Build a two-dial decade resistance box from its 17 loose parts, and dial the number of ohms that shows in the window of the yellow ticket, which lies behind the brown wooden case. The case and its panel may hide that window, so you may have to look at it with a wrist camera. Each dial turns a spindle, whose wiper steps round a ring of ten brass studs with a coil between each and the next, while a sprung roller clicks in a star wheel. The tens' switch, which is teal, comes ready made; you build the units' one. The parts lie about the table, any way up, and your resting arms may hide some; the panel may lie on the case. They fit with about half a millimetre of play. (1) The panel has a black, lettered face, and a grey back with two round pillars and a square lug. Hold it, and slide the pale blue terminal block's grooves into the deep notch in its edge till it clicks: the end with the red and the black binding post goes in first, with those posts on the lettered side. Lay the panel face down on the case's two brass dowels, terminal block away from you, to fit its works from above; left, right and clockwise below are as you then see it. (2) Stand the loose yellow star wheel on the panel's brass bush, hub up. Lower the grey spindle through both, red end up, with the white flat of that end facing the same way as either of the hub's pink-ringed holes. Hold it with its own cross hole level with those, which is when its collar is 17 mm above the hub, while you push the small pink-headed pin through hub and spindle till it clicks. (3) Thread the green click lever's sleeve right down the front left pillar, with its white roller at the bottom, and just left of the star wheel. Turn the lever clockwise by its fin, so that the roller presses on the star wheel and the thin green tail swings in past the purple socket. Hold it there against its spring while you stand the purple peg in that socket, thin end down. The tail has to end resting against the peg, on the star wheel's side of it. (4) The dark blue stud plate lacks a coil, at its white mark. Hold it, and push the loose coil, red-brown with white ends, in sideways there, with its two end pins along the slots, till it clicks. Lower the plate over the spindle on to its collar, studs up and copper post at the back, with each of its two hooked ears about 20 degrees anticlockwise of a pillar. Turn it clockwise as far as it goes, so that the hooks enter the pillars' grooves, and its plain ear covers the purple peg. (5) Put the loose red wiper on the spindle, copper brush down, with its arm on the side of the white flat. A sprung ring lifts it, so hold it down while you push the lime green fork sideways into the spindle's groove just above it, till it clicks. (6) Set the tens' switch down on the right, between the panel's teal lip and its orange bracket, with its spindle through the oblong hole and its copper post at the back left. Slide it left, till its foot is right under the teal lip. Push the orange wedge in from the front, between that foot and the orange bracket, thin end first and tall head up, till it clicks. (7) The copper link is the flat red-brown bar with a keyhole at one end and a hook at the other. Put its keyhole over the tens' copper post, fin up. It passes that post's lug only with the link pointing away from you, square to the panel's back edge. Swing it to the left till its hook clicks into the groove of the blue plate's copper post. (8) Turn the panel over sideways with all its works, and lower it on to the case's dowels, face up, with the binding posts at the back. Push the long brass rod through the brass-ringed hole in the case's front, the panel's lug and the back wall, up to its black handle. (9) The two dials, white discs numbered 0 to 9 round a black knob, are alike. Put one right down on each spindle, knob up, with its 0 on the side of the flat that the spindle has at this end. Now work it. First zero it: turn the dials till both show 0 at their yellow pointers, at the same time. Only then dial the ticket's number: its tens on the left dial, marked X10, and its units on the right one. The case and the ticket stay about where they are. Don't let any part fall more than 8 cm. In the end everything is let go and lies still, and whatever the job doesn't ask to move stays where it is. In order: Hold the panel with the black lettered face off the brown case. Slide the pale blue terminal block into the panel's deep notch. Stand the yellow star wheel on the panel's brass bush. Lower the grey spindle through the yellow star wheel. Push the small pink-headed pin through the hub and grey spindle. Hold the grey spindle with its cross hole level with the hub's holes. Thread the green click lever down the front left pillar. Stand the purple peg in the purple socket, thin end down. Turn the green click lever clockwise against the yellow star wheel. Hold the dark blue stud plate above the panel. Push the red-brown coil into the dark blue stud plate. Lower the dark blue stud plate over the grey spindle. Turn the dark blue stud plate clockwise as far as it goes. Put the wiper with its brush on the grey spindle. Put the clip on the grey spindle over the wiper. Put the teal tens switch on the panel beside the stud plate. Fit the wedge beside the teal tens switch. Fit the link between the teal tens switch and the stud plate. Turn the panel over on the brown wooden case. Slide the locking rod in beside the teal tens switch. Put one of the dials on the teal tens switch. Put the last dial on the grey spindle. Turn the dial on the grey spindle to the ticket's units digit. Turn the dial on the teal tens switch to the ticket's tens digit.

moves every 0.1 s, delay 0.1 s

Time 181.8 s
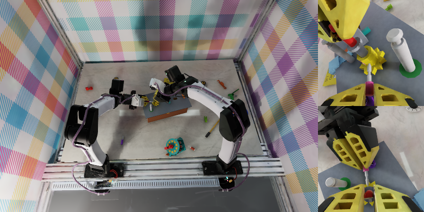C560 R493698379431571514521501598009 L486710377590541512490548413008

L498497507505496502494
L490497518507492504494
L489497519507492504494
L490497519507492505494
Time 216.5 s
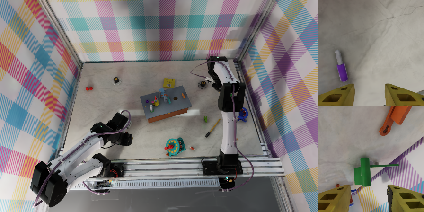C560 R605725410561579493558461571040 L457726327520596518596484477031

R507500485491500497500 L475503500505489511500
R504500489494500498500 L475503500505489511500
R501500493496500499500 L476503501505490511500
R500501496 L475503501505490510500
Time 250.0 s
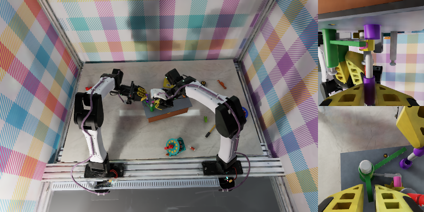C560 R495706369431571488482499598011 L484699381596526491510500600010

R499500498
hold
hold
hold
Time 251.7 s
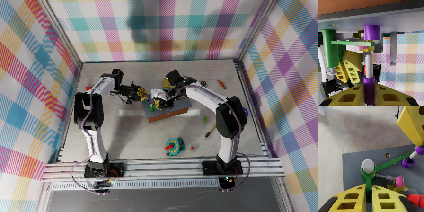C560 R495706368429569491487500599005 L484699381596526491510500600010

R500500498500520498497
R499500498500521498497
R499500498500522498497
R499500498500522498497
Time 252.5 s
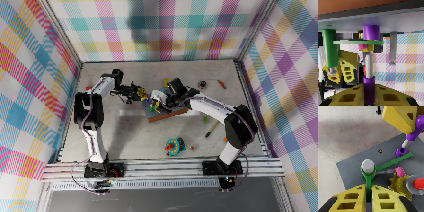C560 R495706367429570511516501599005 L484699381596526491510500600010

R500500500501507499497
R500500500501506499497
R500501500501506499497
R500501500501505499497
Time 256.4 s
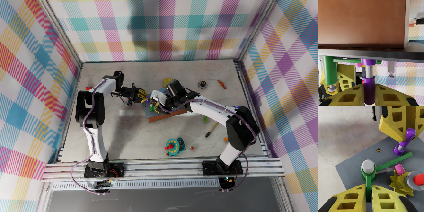C560 R495706367431570516524501597005 L484706382596528490510499599010

L500503500
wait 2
L500500500
hold
R500500501500500500515 L500500500500500500514
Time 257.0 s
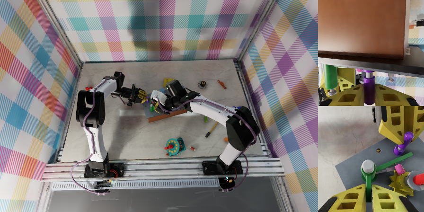C560 R495706367431570516524501597005 L484707382596528490510499599010

R500500501500500500515 L500500500500500500510
R500500500500500500512 L500500500500500500508
hold
hold
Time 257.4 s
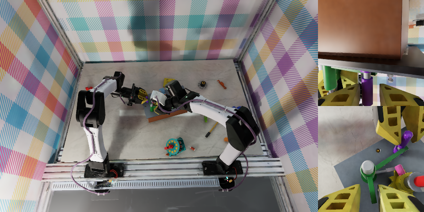C560 R495706367431571517524500597018 L484707382596528490510498599020

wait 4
R503496500 L495498500
R505494499 L491497501
R509489496 L485495502
R513484495 L480491504
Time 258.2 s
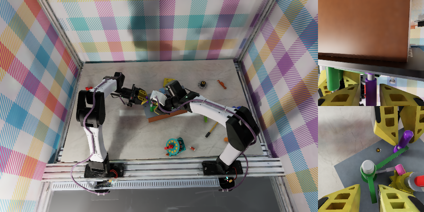C560 R495707367432571517524500597019 L484707381595528489512499599020

R518478493 L474487506503499499500
R521471492 L471486504505499499500
R529474500502501497517 L476487500510501499500
R536482508502504493517 L482487497515502499500
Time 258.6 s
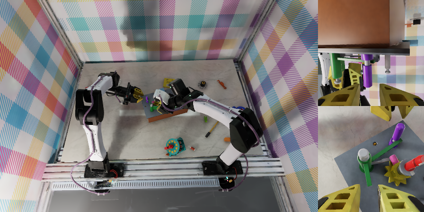C560 R500704367433572517526501597023 L477705383596528491511496599020

R533488510502504492509 L488489496515502500500
R535492516504505489517 L490488497517502500500
R537494519505506487517 L490486496518502500500
R540495522506507486509 L489482496520502500500
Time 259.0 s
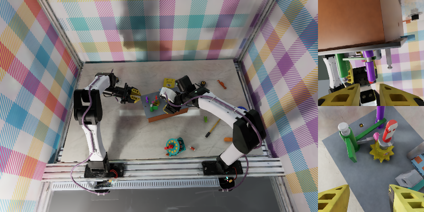C560 R510704371440578520531499595051 L474706382596528492513483598020

R543498523505508484517 L489479497523502500500
R545502522504508482516 L489478497524502500500
R544503521504507482508 L490479497524502500500
R547507519502507481517 L490481498525502500500
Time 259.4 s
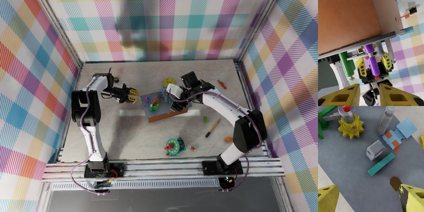C560 R521705377451583527537491593067 L472704381595529494515469594020

R549509516500507480517 L490481498526501500500
R549507515500507480509 L491481499526501500500
R549506512499506479517 L491480500527502500500
R551506510499505479517 L491481501528502501500
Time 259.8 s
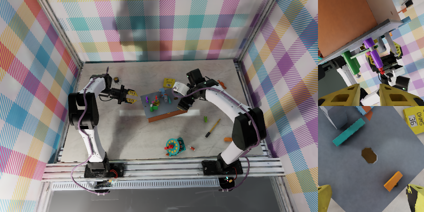C560 R533709383467589531542484590087 L470702379595530497517454587020

R551506509498505479509 L491482501527502501500
R553507506497505479500 L491483499527502501500
R553506504496505479500 L491482500528502501500
R553506503495504479500 L491482500527502502500
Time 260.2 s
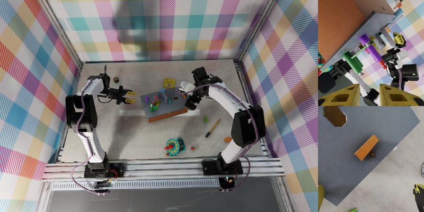C560 R547712386483593531543478587100 L469700378595530500520439576020

R556508500494504477500 L491482501528502502500
R560512496491504476500 L491482501528502502500
R557510494491504477500 L491483500527502502500
R555506492491503478500 L491483500528502502500
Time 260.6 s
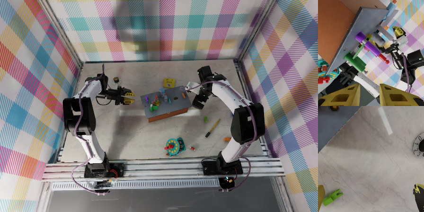C560 R561715388500596528544474586100 L467699377595531503522426563020

R555504491491502478500 L491482500528502502500
R553503491490502479500 L491482500528502503500
R554504488489502479500 L491482501529502503500
R554504486488501479500 L491483500529502503500
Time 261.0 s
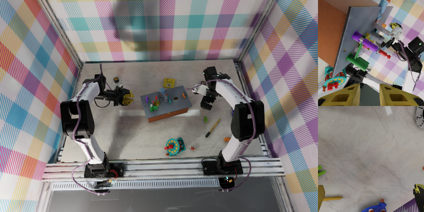C560 R575719387517596522543473586100 L466698376595532507525416548020

R551502485488501480500 L491484500528502503500
R552503481486501480500 L491484501528502503500
R552504478484501480500 L491483501529502504500
R549504476483500481500 L492483501528502504500
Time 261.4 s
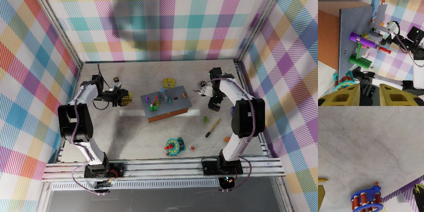C560 R589721386531594514541473587100 L464697375594532510528409531020

R549503473482500481500 L491483500531502505500
R549503470480500481500 L491483500533503505500
R538501473483500484500 L492484501528502504500
R535501472482499485500 L491484502529502505500
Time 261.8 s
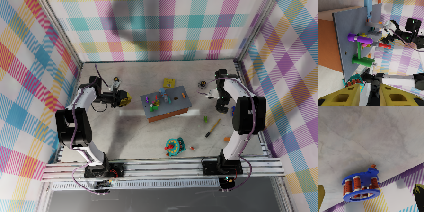C560 R601723383544590505539476589100 L463695373593533514532406513020

R533500471482499486500 L491484501531502506500
R533500470481499487500 L490484499535503507500
R533501469481500487500 L490482499537503507500
R528499471482499488500 L490482500538504508500
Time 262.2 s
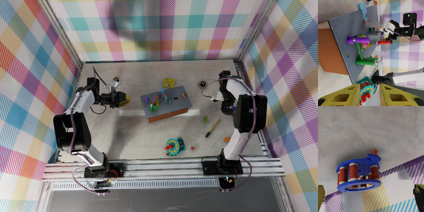C560 R610724380552586497538480590100 L462694371592534518536407492020

R524498472482499489500 L490483500538504508500
R518497476485499491500 L490484501538504509500
R512497479487499493500 L490485500538503509500
R509496481488499495500 L490484500538503510500
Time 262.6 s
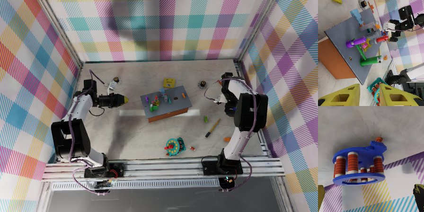C560 R615725377556582492537483591100 L460693369591534523540415466020

R507496481489499495500 L490484500538503510500
R507497482489499495500 L490483501538504511500
R507497482489499495500 L490484501538503511500
R506497484490499496500 L491485500538503512500
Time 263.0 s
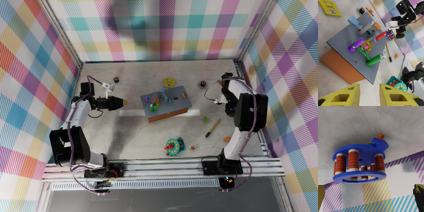C560 R615725376558581491536485592100 L458692367590534529545430444020

R504498487492500498500 L491485499538503512500
R502499491495500499500 L492485503530502509500
R501499495 L493485505522501507500
L495487506516500505500
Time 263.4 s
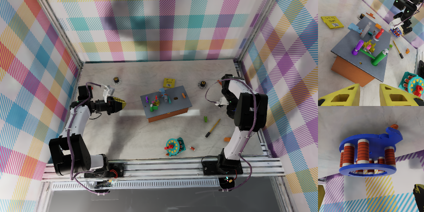C560 R617724373560578485536490593100 L457692365588533534547450428020

L495488505513500504500
L495488505511499503500
L496488504510499502500
L496488504509499502500
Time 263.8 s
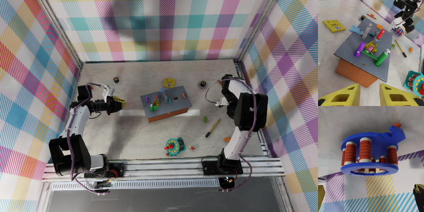C560 R617724372561578484535491593100 L457691366587533535548455425020

L498492503506500501500
L499496502
hold
hold
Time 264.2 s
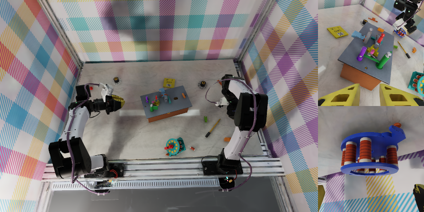C560 R617724372561578484535491593100 L456689366587532538549461422020

R503505500
R507511498
R511515499
R511515504503499499500
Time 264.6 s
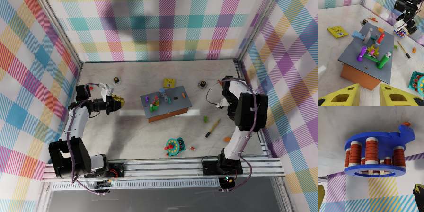C560 R618726370560578482536494593100 L456689366587532538549461422020

R510513509505499499500
R508511510505499499500
R508510510505499499500
R507510509504499499500
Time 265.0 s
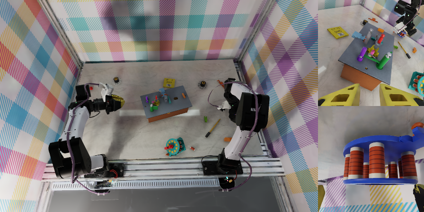C560 R621729369560578482536494593100 L456688367587532538549461422020

R507510508503499499500
R506510507503499499500
R506508508504499499493
R506507508504499499493
